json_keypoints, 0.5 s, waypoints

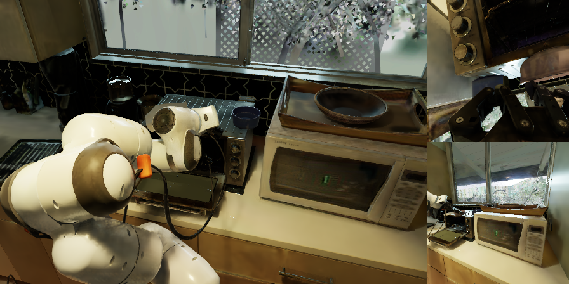R 522 97 295, 85 -7 -52, 22 95 22, 34. Camera -362 -245 862, 77 30 -56, 36 -93 0
{"arm": {"points": [419.3, 106.2, 357.4, 515.9, 71.8, 289.6, 527.5, 122.8, 301.3]}}

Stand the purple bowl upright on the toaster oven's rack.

{"arm": {"points": [428.6, 113.1, 358.3, 525.5, 80.9, 289.7, 536.4, 132.0, 302.2]}}
